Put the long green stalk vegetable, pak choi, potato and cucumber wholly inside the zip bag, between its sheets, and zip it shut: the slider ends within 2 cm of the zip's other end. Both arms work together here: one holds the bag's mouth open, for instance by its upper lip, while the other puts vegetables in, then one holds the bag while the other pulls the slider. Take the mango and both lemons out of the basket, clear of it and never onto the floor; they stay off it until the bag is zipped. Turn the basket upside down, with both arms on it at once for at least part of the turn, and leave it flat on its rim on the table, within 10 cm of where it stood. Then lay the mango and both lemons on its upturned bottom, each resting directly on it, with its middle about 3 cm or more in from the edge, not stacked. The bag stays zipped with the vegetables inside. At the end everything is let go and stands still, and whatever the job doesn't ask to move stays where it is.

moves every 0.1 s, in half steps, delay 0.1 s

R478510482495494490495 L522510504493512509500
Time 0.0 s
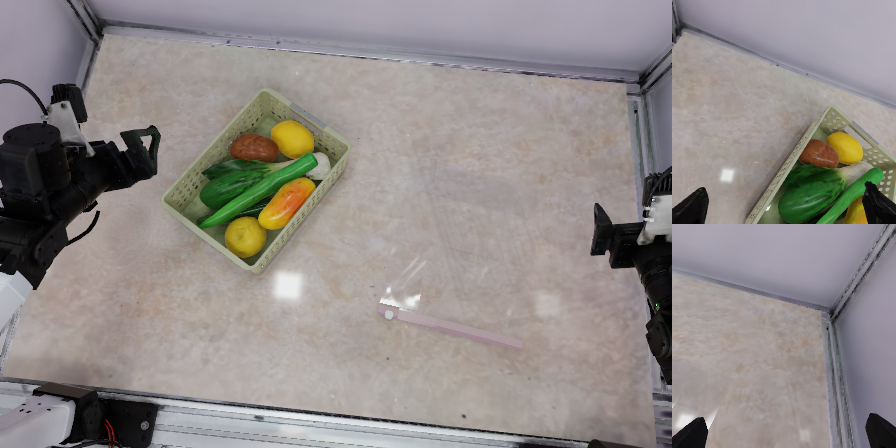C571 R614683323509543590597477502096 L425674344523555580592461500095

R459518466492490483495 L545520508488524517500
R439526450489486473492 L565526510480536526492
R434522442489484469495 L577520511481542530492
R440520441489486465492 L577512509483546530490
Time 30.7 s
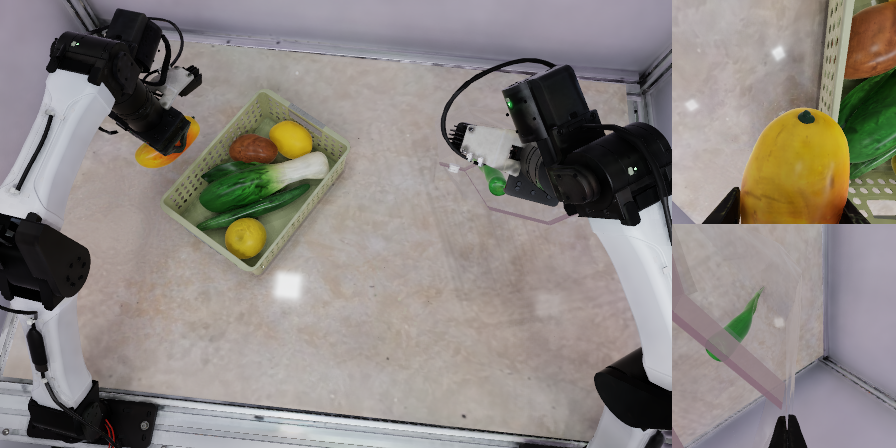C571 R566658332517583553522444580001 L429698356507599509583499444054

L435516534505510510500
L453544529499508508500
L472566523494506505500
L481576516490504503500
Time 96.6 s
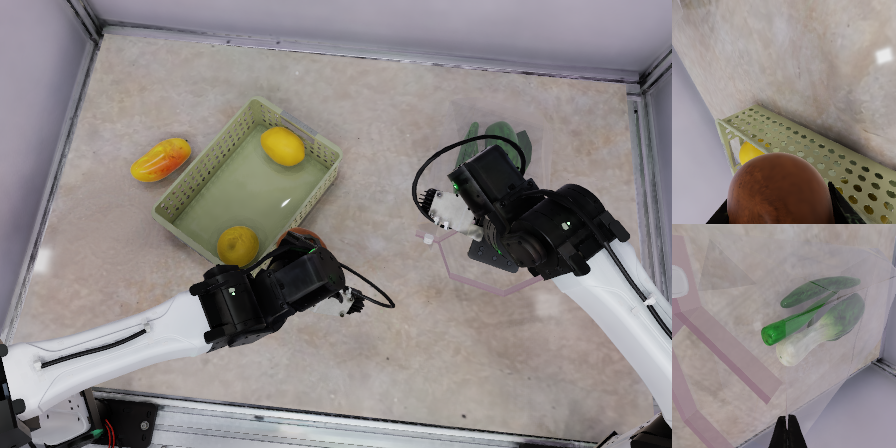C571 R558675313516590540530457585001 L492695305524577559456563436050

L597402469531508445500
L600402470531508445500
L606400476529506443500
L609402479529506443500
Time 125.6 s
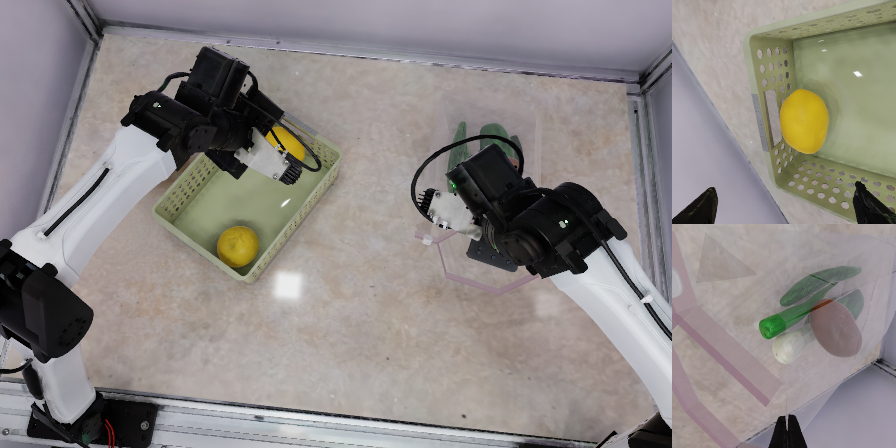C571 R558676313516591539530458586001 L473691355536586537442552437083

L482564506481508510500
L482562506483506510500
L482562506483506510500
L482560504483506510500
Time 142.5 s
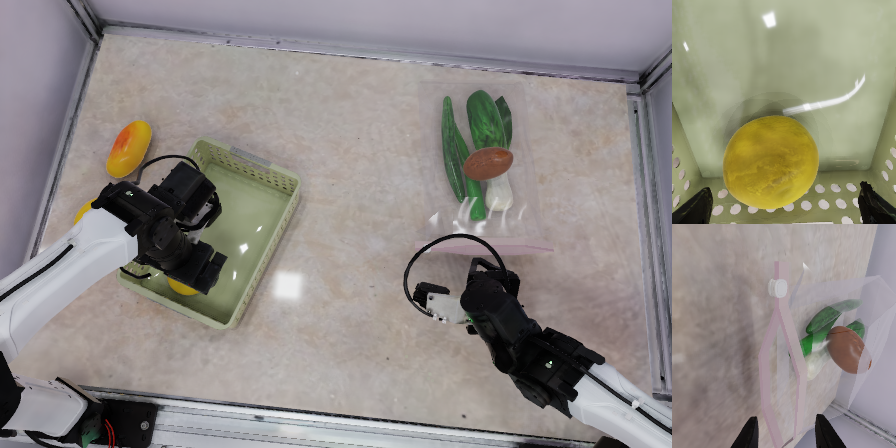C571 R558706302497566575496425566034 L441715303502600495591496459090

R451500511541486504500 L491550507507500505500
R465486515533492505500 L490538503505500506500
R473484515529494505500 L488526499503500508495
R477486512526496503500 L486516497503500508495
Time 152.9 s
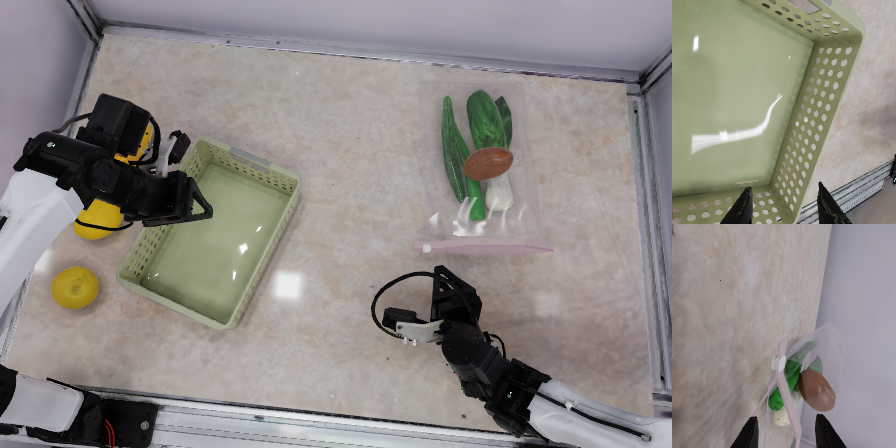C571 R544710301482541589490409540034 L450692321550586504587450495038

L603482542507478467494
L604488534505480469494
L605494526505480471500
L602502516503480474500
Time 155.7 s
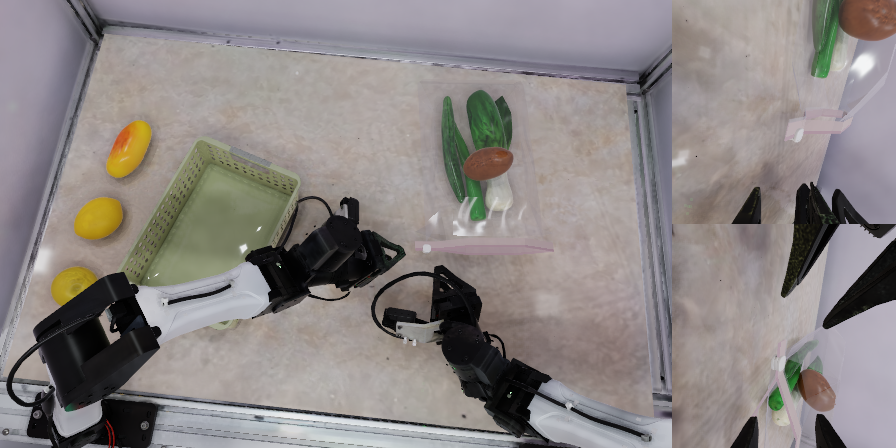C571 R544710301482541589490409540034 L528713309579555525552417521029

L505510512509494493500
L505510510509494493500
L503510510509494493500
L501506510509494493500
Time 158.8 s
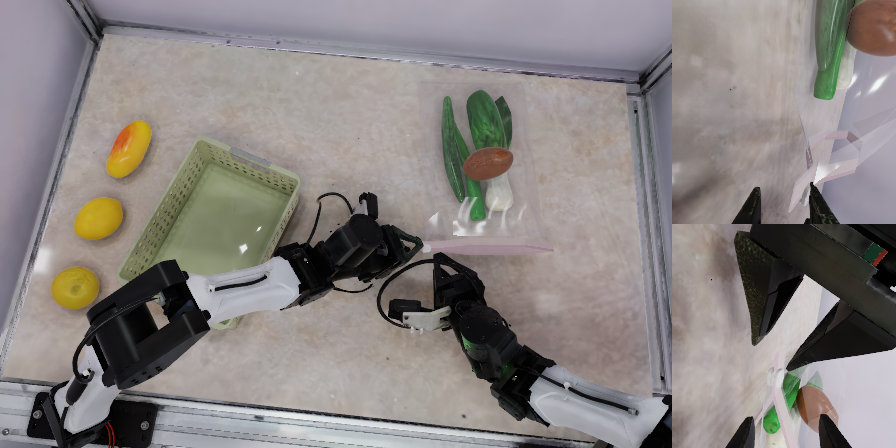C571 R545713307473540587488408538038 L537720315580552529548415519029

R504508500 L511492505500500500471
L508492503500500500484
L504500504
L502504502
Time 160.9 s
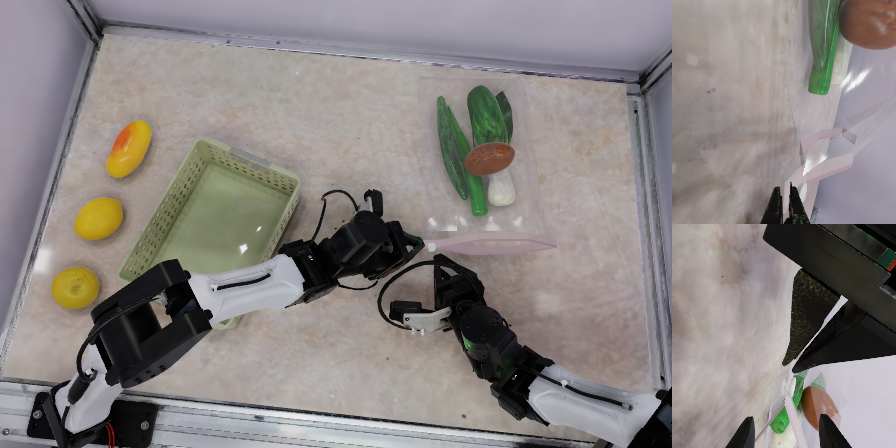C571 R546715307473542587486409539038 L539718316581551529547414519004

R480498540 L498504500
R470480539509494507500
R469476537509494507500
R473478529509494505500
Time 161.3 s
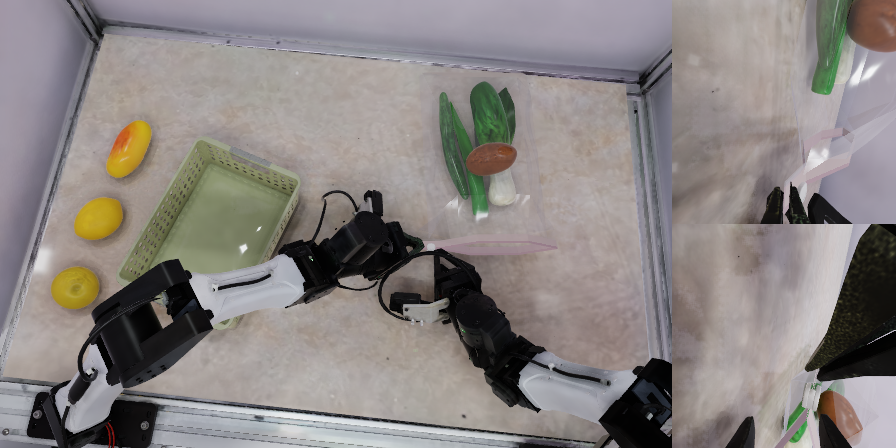C571 R547720311475545586485411542038 L539719316581551529548414519004

R474478527509496505500
R476480526509496505500
R477482528507496505500
R477482530507496505500
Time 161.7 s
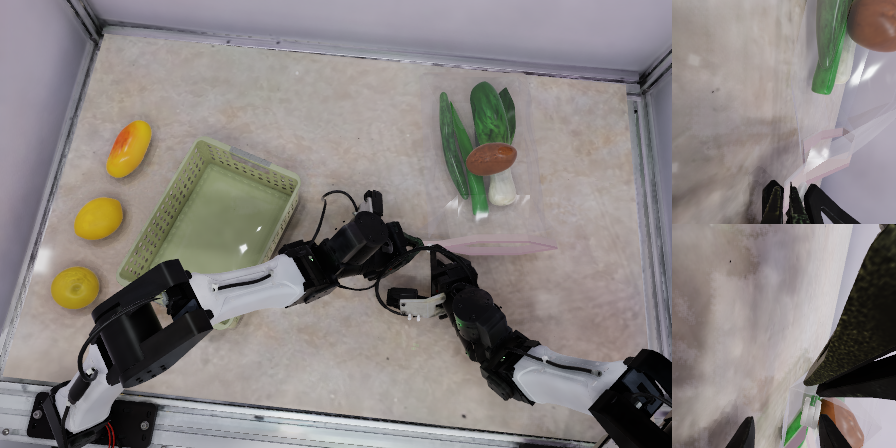C571 R545721313475545586485411542038 L539719316581552529548414519004

R478480526509496505500
R478478520509496505495
R479478516509496505495
R481476514506496503490
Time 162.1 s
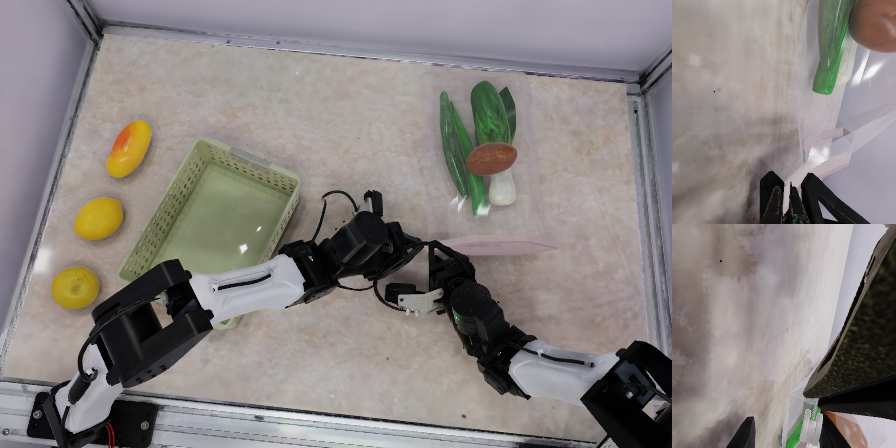C571 R545721315475544586485410542036 L539719316580552529548414519004

R483478514506496503490
R483478512506496503490
R487482509504496502490
R491488507504498502490
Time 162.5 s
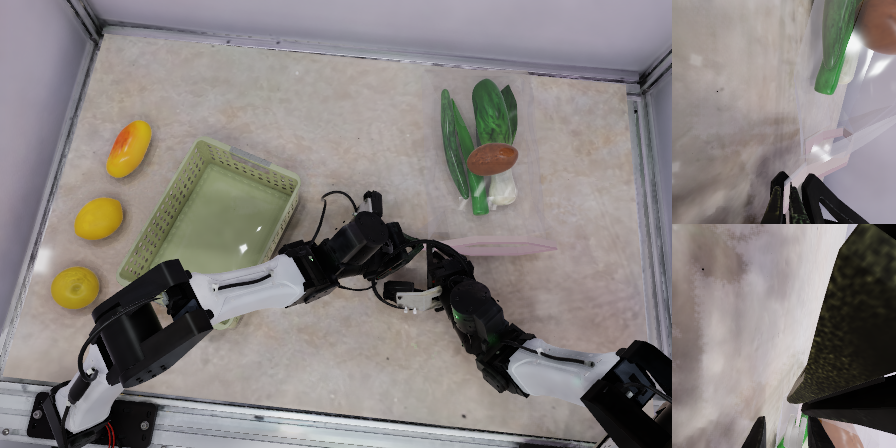C571 R544720316474543587486410540023 L539720316580552529549415519004

R494492505502498502490
R498496502502500502492
R498496500500500502493
R498496500500500502495
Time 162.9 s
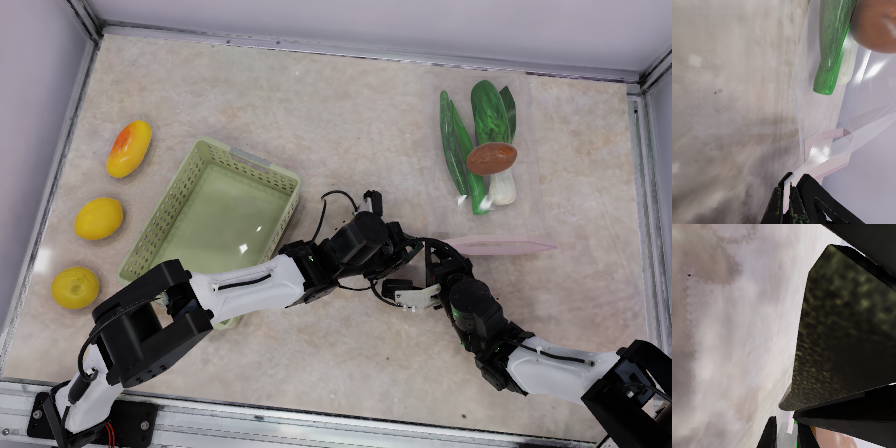C571 R543719317473542587485409539011 L539719316580552530548414519004

R498496500500500502495
R498496500500500502495
R498496500500500502505
hold
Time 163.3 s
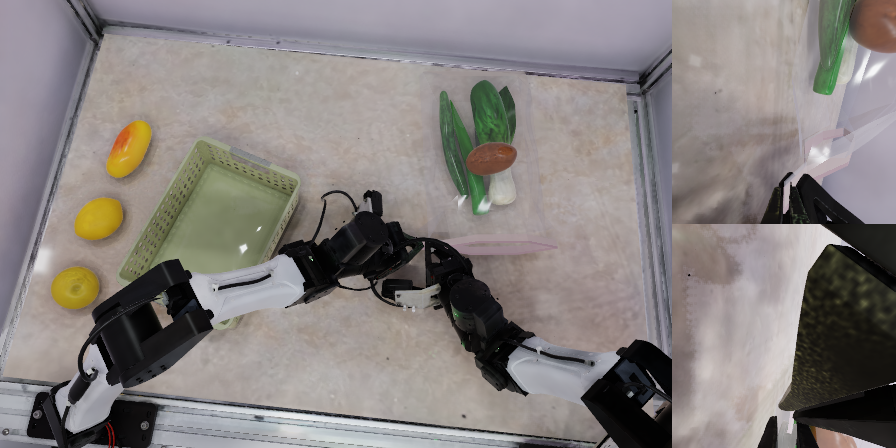C571 R543719317473542587485409539011 L539719316580552530548414519004

hold
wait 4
R510498503
R520498504
R528498503
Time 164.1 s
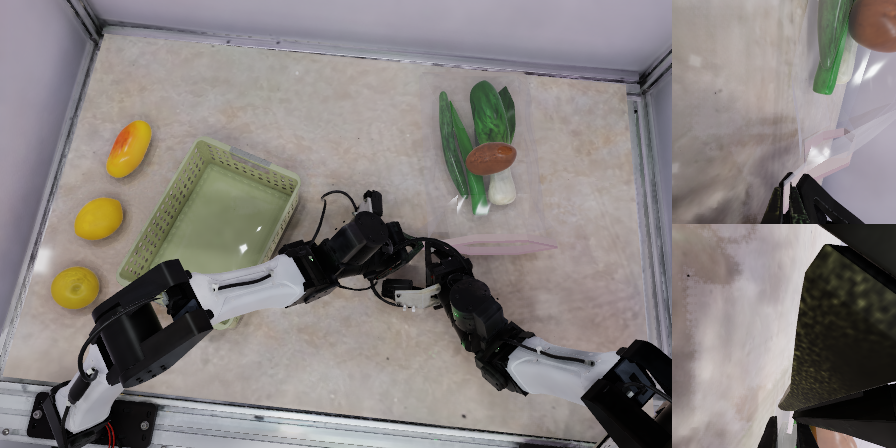C571 R543719317473542587486409539011 L539719316580552530548414519004

R538498502
R550500499 L500502496
R558504498501504494500 L499504494
R570504499501504494500 L499504494
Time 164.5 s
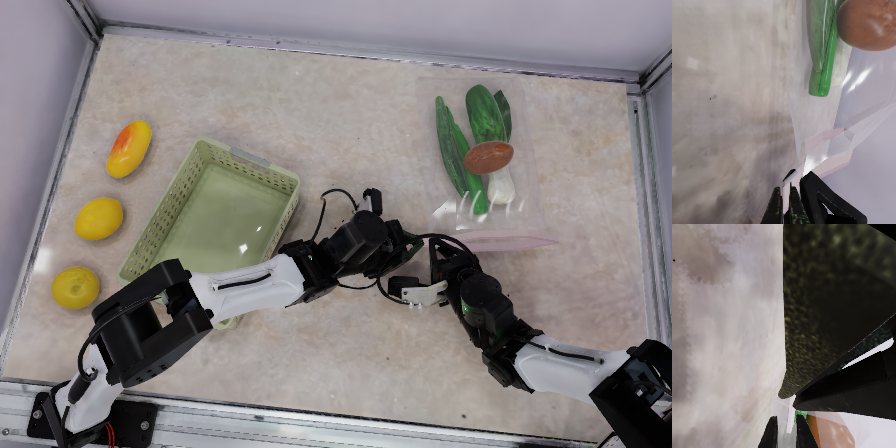C571 R545718318469541586488409540010 L539718317581550531547414519004

R589506502503506492500 L498504496
R609506506503510490500 L496506496
R625510508503512486500 L494508497
R630510510503514486500 L494510497
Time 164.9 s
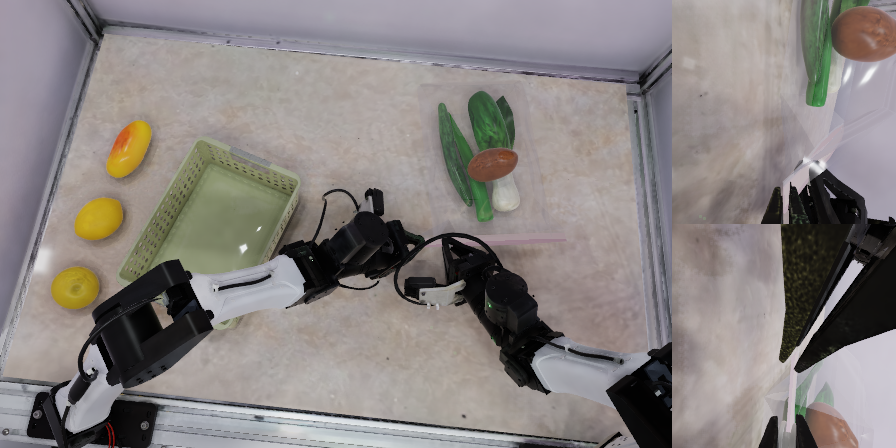C571 R551717318464540584490409539010 L540718317581549531546413518004

R634512509503514486500 L493512495499502506497
R634514509501514486500 L493512495499502506497
R623514506501512488500 L495512492499502506497
R615512503501510488500 L497510490499504506497
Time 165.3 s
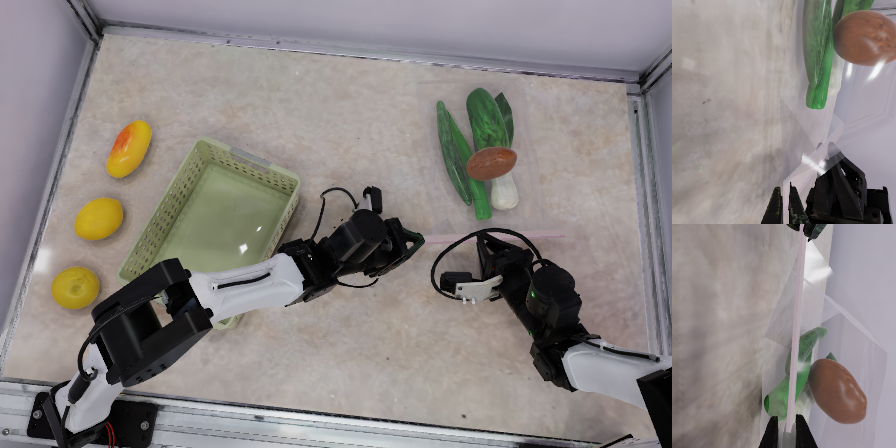C571 R567717320467540585490408539010 L539718318581549532546413519004

R611510501501508488500 L499508488498504504497
R607508502501506488500 L501508488498504504497
R599508501501506490500 L501506488
R578508498501506490500 L501506488
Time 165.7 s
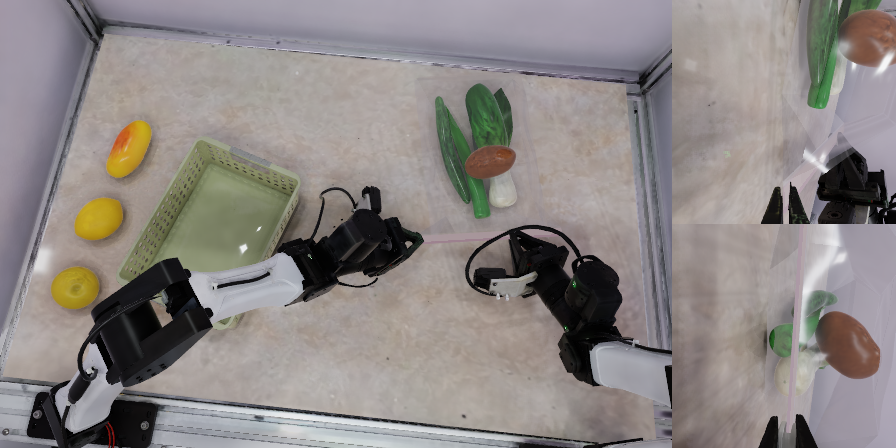C571 R582718322468540586490409539010 L539718318580550532546413519004

R564506498501506490500 L501506488
R554506499501504490500 L501504488
R550504499501504490500 L501504490
R544502502501504492500 L501502492
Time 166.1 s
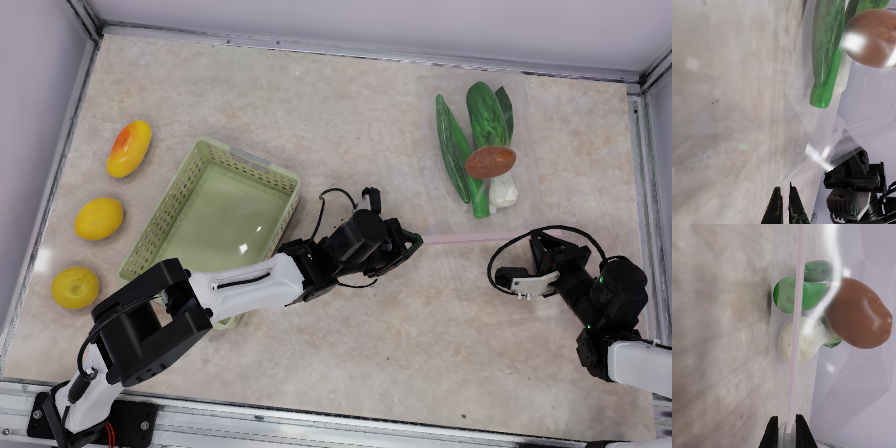C571 R590718322469541586491409540010 L539719318580551532547414520004

R538500502501504492500 L501502494
R541500506501506492500
R545500508503508490500 L500496504
R549500509503510490500 L499496508
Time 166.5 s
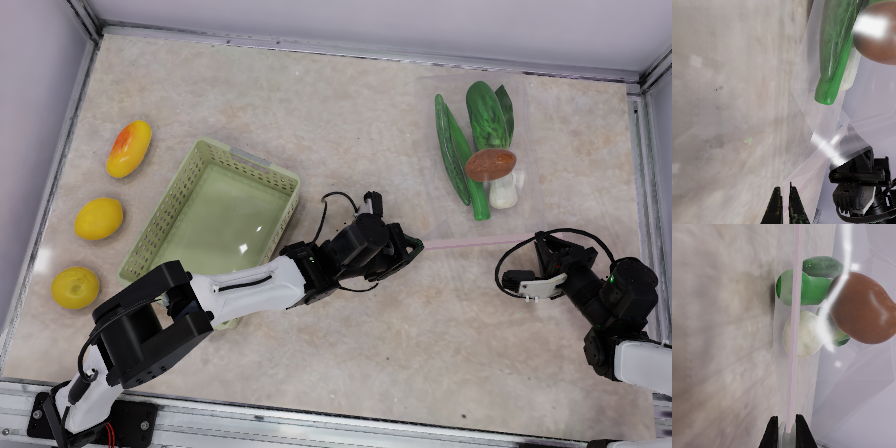C571 R592718321465541584490409540010 L539719316580552530549415519004

R553500511503512490500 L499496508
R551502511501514488500 L499496508
R550504513501516488500 L497496508
R549506511501518488500 L497498508
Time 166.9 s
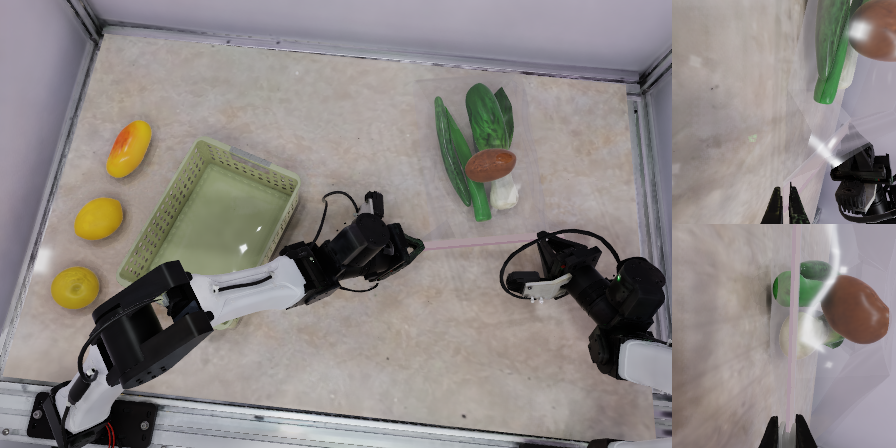C571 R592718321462540584490408539010 L539719315580552530548414518004

R549506511501520488500 L497498508
R549506511501520488500 L497498508
R549506511501520488500 L497498508
R547506512501520488500 L499498506
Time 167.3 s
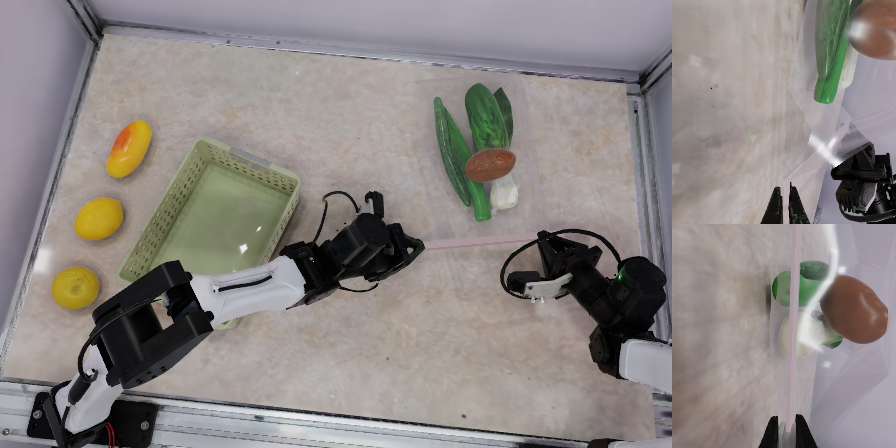C571 R592718321462539584490408539010 L539719315580552529548414518004

R545506510501520488500 L499498506
R545508510499520488500 L499498506
R545508510499520488500 L497498506
R545508510499520488500 L499500506
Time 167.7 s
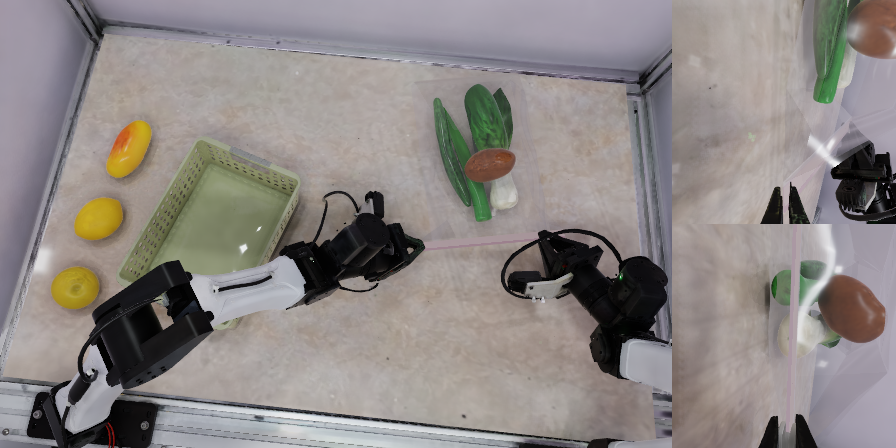C571 R593717321462539584489408538010 L539719315581552529548414518004

R543508510499520488500 L499498506
R543508510499520488500 L499500506
R543508510499520488500 L497500506
R543508510499520490500 L497500506
R543510510499520490500 L499500506
R543510510499520490500 L499500506
R500500500500500500500 L499500506
L497500506
L497500506
L497500506
R508500501 L499500506
R514500503 L498500504
R518500502
R522502504
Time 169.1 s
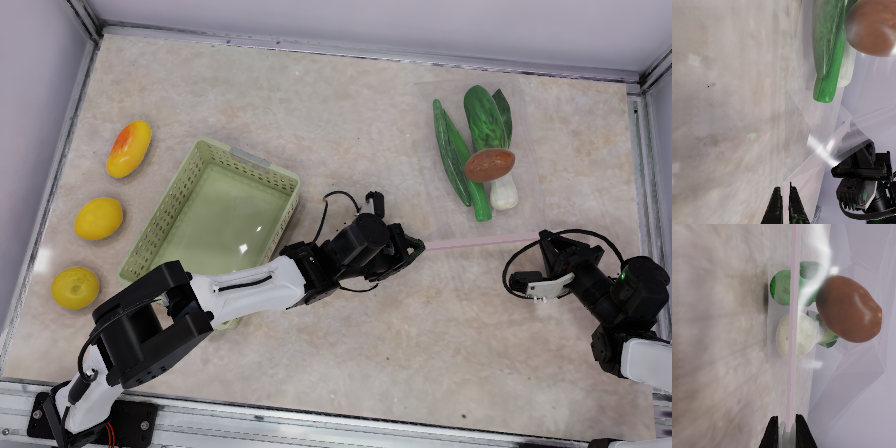C571 R593717321460539583489408537010 L540719315581551529548414518004

R528504503
R533506505500506496500 L498502504
R530508503498508496500 L496502504
R529510505498510496500 L496504504
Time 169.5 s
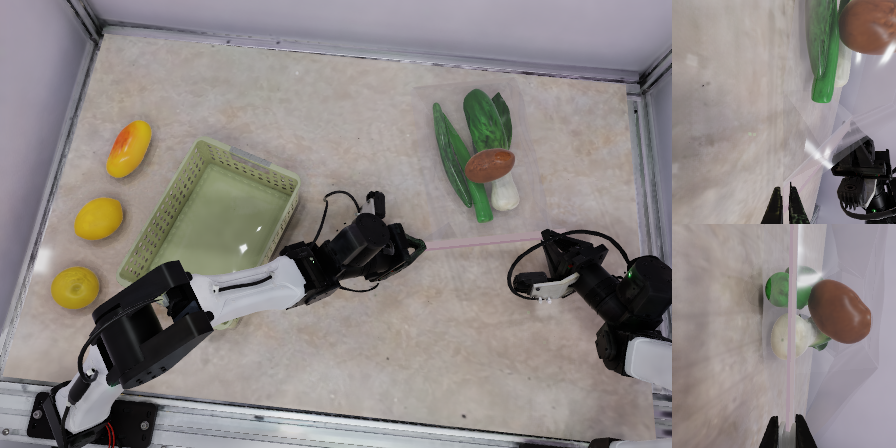C571 R594716321457537583489407536009 L540718315581551529548414517004

R527510505497510494500 L494504505
R527512505497512494500 L494504505
R527512505497512494500 L494504505
R527512505495512494500 L494504505
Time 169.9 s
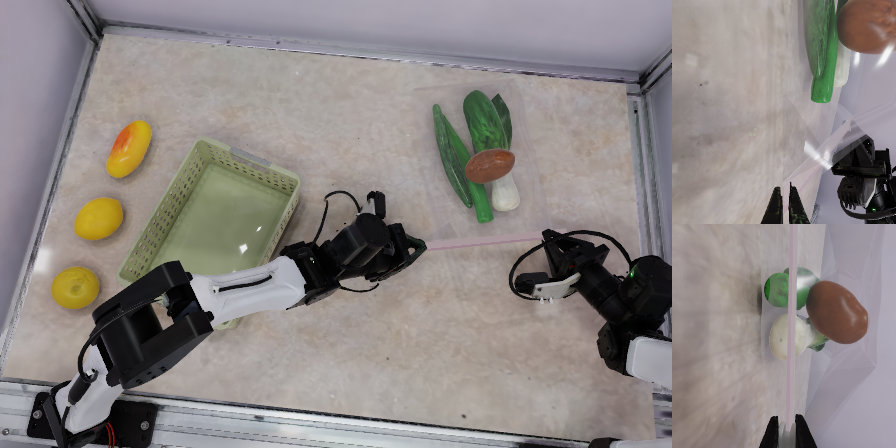C571 R594716321457537582489407536009 L540718315581551529547414517004

R527512505495512494500 L494504505
R527512505496512496500 L494504505
R527512505496512496500 L494506505
R527512505496512496500 L494504505
R527512505496512496500 L494506505
R526512503496512496500 L494506505
R526512503496512496500 L494506505
R526512503496512496500 L494506505
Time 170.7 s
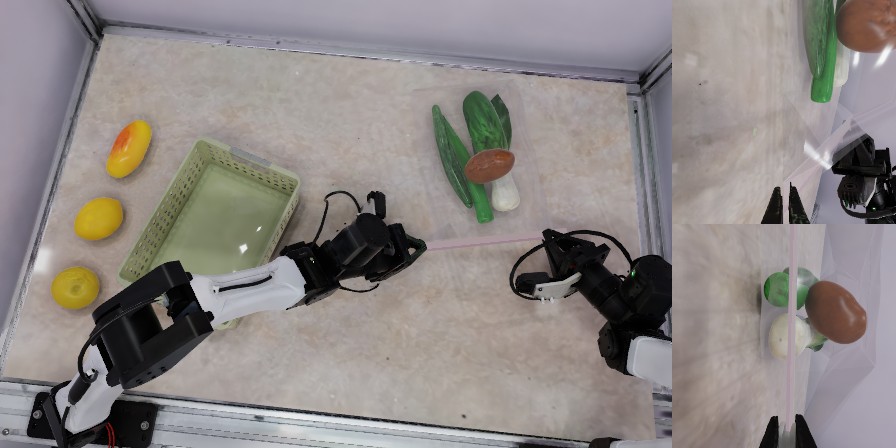C571 R594716321456537582489407535009 L540718315582550528547414517004

R524512504496514496500 L494506505
R520512504496514496514 L494506505
R517512504496514496510 L495506507
R512512503498514496525 L495506507
R507504505499512494516 L495504507
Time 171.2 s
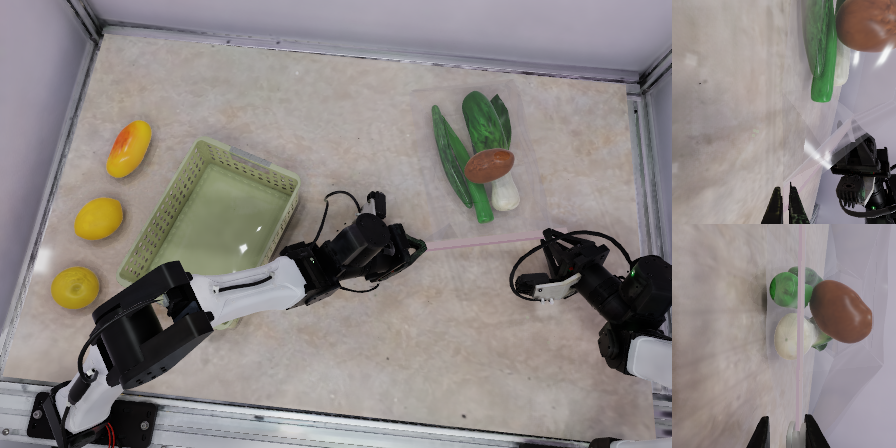C571 R594717321456538581489408537022 L540718315582550528547414517004

R515494491501512494512 L494504505
R520482480504512496500 L494504505
R525474469504510496500 L496504504
R511482469 L498500504
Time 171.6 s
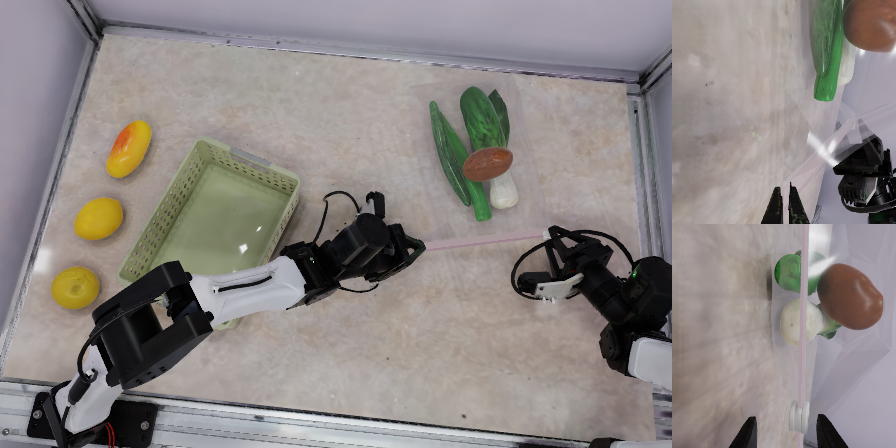C571 R599715321464539585489408537035 L539720314580553528550415518004

R478502458494490505500 L509482509503498492497
R468514457491486507500 L511478511505498489497
R463522451487484509500 L511478511505498489497
R461520450487482509500 L511478511505498489497
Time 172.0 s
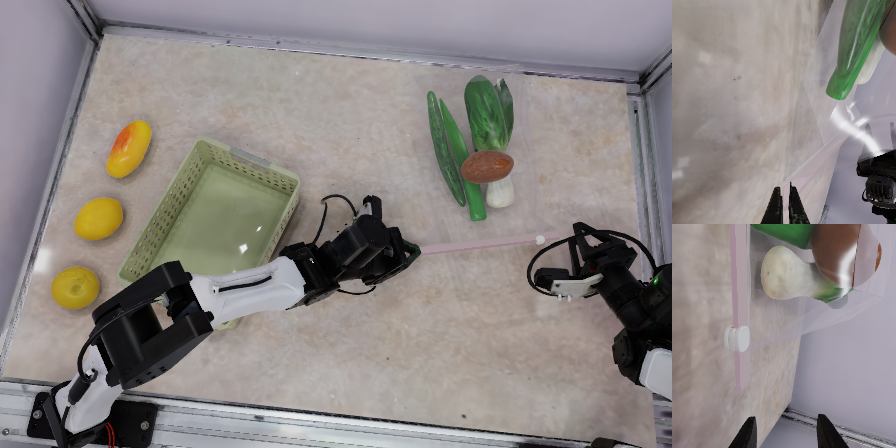C571 R605710320472536589488407534036 L538722314579556527552417519004

R457520450487480511500 L509480511505498491497
R455522450487480511500 L509480509503498492497
R453524448487478513500 L509480509503498492497
R449526455487478513500 L509482507503498492497
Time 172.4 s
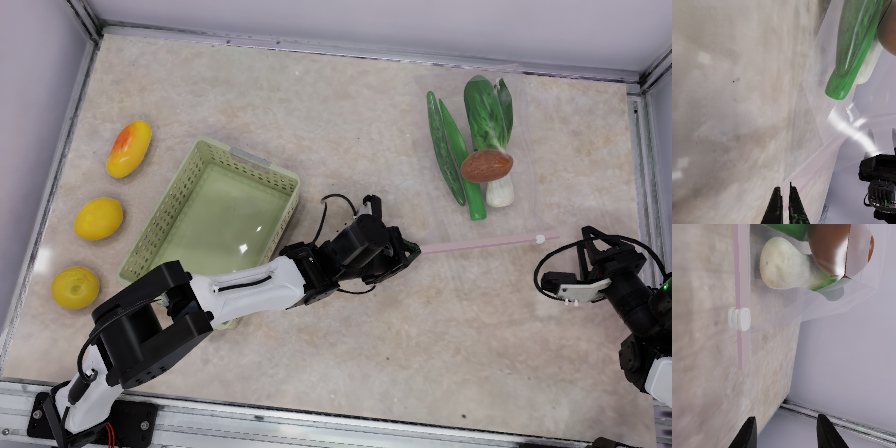C571 R607708318473536590487407533036 L538721314579555527552417519004

R448528459487478513500 L509484505503498494497
R444530465487478513500 L508488501503500494497
R444530465487478513500 L508492497
R445530467487478513500 L506496495
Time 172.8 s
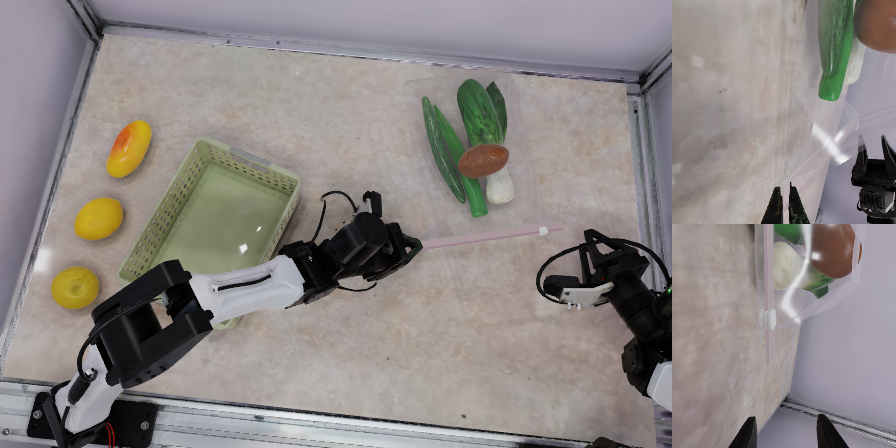C571 R607708317473536589487407534036 L539719316580552530549415519004

R445528467487478513500 L503502494
R453524470489480511500 L501504492
R460512482493484509500 L501504494
R471504491499488506500 L499504494
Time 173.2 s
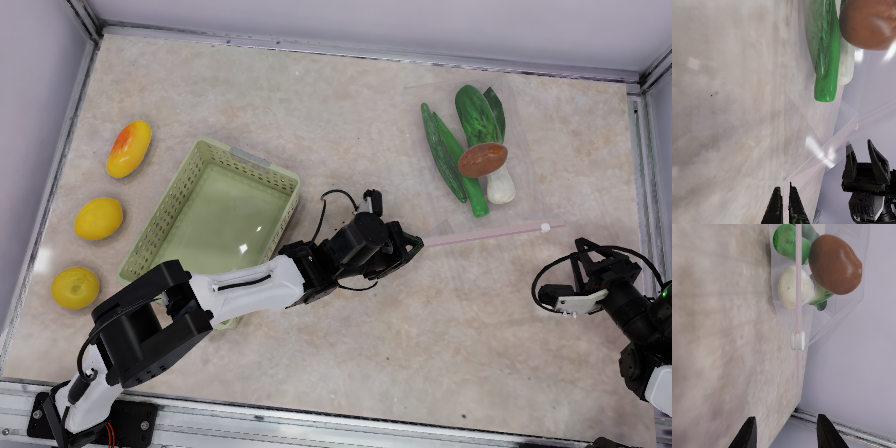C571 R604711313467539586489408538036 L539719316580551531548414518004

R483500496500494502500 L500504496
R496500498 L500504496
L500504496
R504496504 L500504496
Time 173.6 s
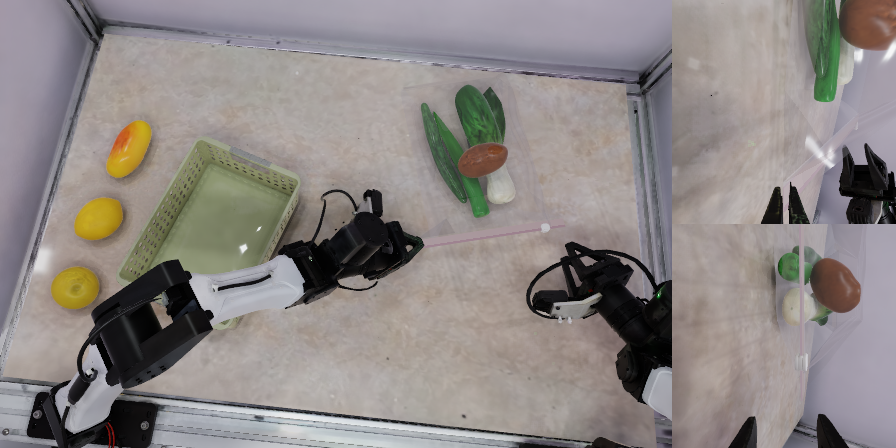C571 R600712312463539584489408538036 L539719316580551531548414518004

R504496504 L500504496
R504496504 L500504496
R504496504 L498504498
R504496504 L498504498
R504496504 L498504498
R504498504 L500504498
R504496504 L500504498
R504498504 L498504500
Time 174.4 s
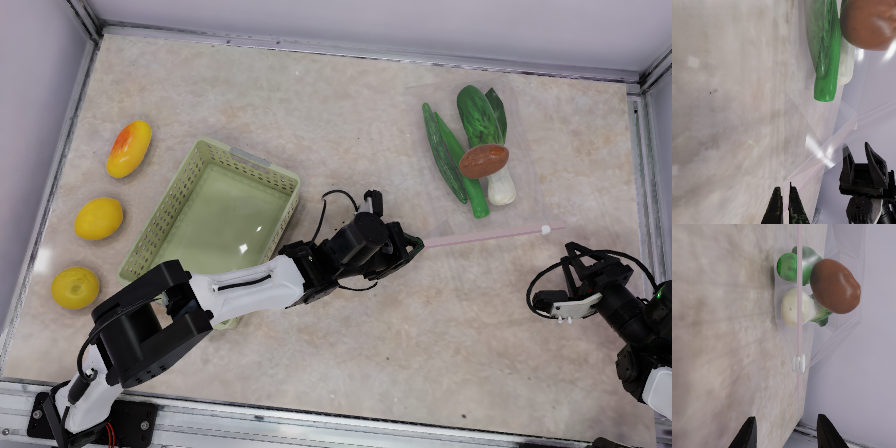C571 R600712312463539584489408538036 L539719316581551530548414518004

R502498502 L498504500
R502498502 L498504500
hold
L498504500
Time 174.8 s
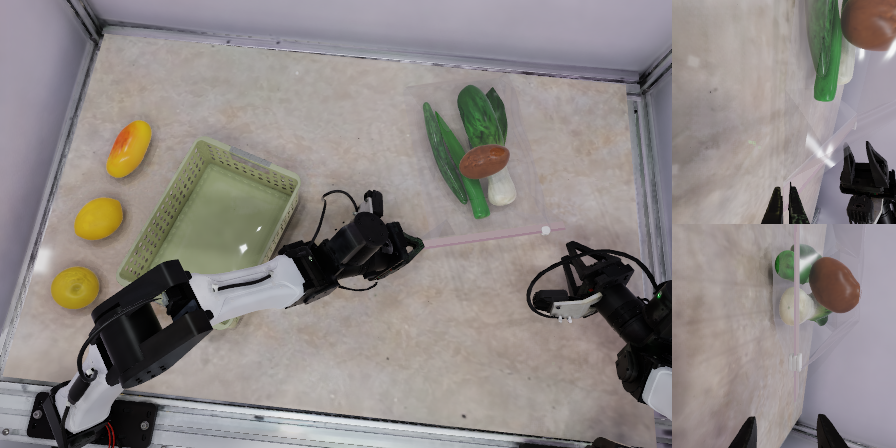C571 R601712312463539584489408538036 L539719316581551530548414518004

hold
hold
hold
hold
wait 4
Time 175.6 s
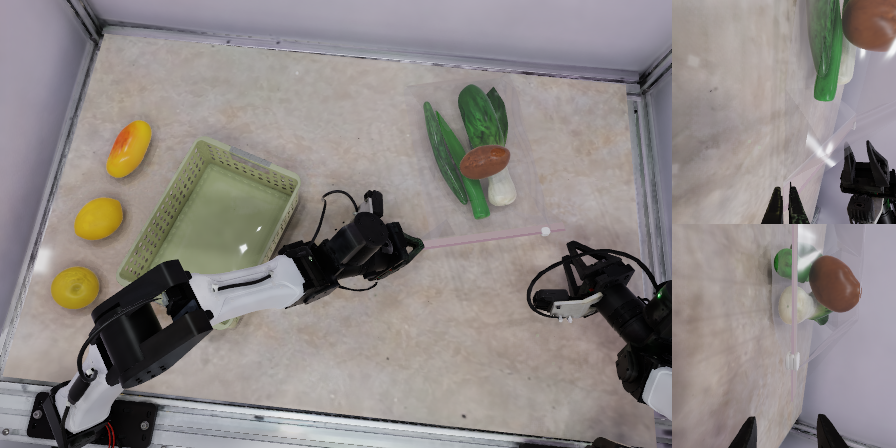C571 R601712312464539585489408538036 L539719316581551529548414518004

hold
hold
hold
hold
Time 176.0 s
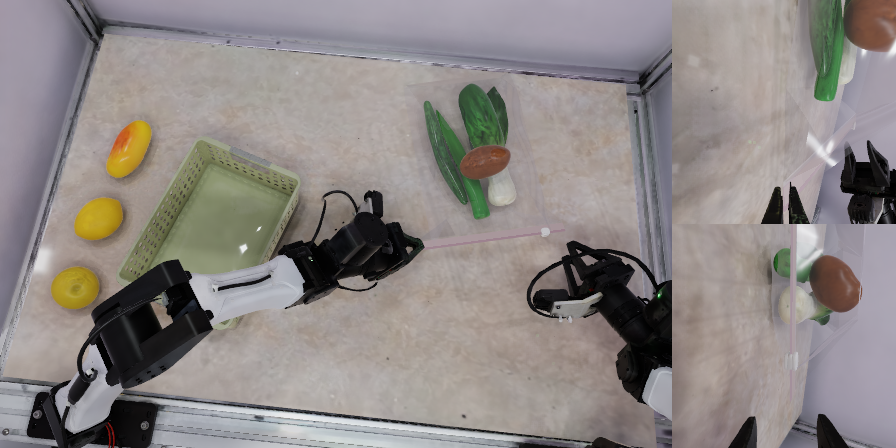C571 R601712312464539585489408538036 L539719316581551529548414518004

hold
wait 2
R493502507506488501500
R485504511514476503500
R479508516520466504500
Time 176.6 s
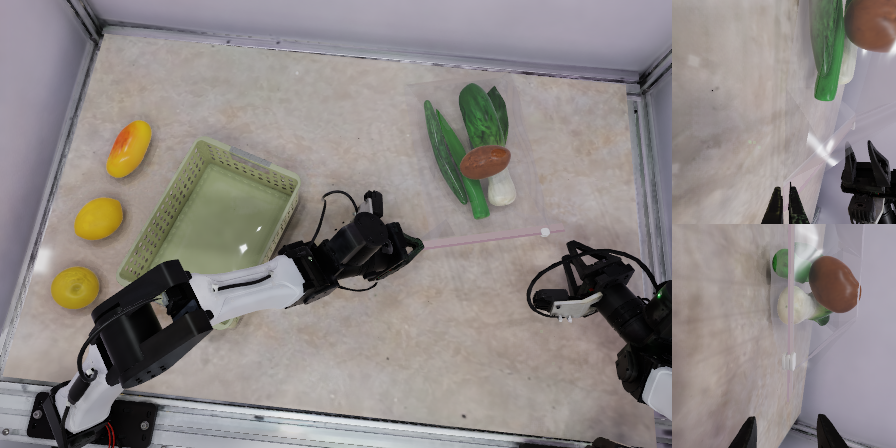C571 R601712312464539585489408537036 L539719316581551529548414518004

R476504520526460503500
R475488529532462501495
R473480533534464499495
R480480524528474497500
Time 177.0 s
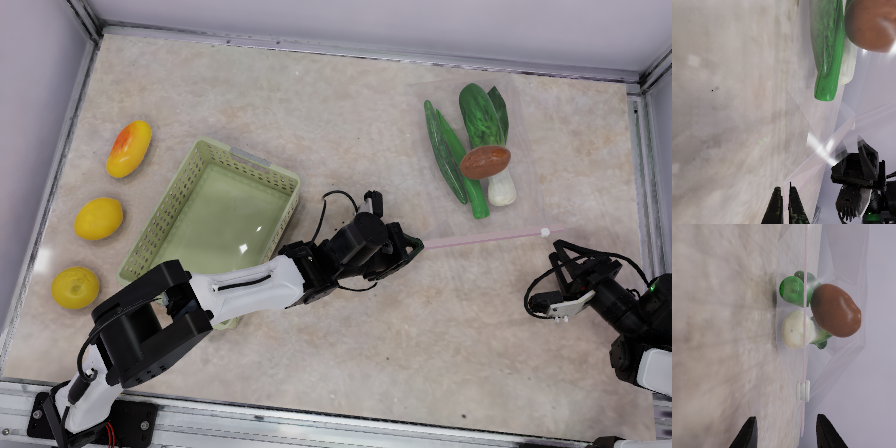C571 R597716315449531580488405529033 L539719316581551529548414518004

R484484520520482498500
R481490516512488497500
R482496518508492497500
R485502513504494500500
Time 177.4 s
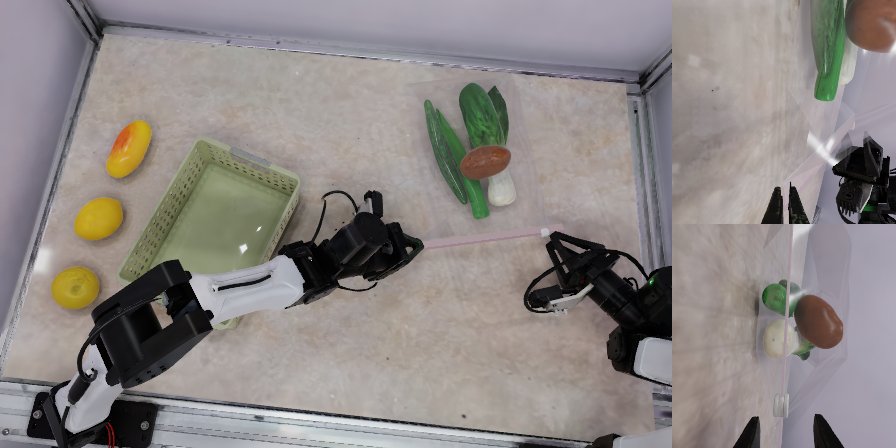C571 R594713318443524579485403520032 L539719316581551529548414518004

R491508515
R496510517
R494510519
R494510521
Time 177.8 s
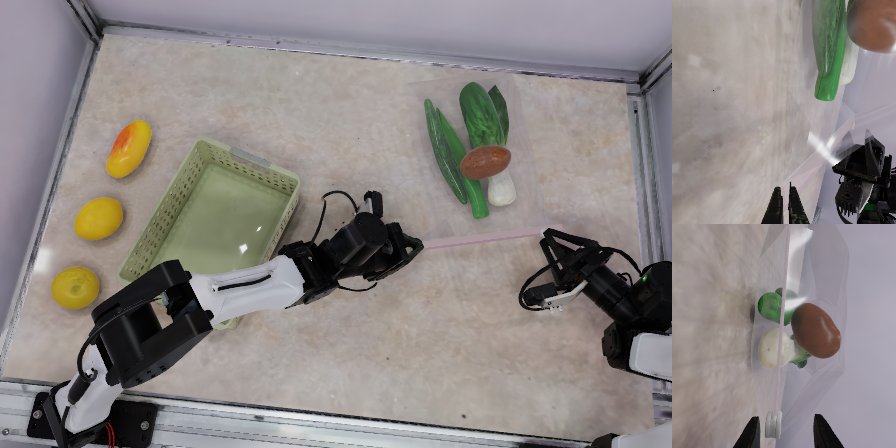C571 R592713320441523578485403518032 L539719316581551529548414518004

R498510516498502500494
R501510512498502500494
R505508510498502500488
R505506508498502500488
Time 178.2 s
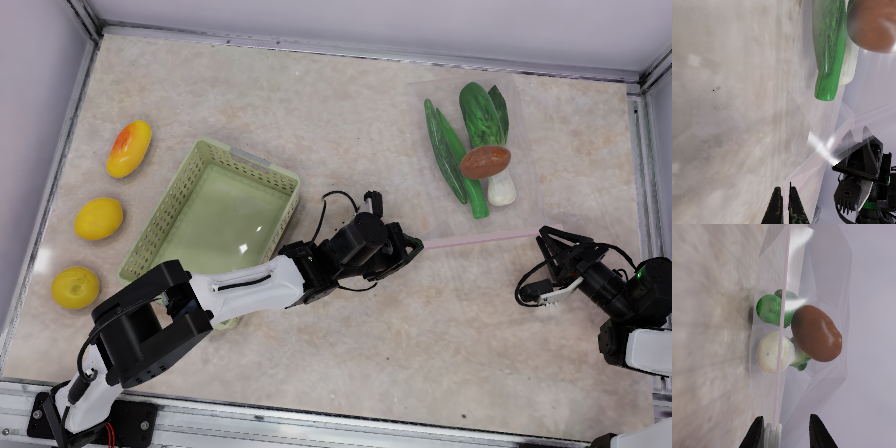C571 R591714321441523578485403518025 L539719316581551529548414519004

R503506508498500500488
R503504506500500500491
R501504506500500500492
R500502504500498500494
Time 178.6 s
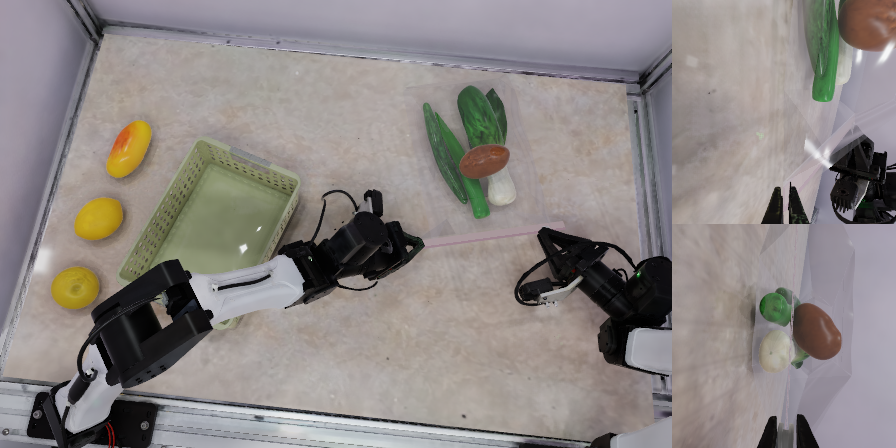C571 R591715322442524578485403518010 L539719316581550530547414518004

R500500502500500500495
R500500502500500500495
R500502500500500498495
R502502500500500498504
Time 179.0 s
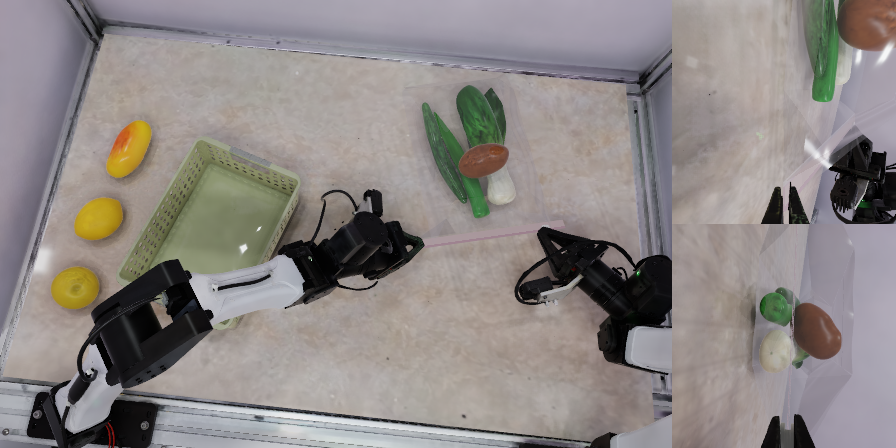C571 R591715322441524578485403518008 L539719316581551530547414519004

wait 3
R512502501
R524500502
R522500502
R526502499
R526502499
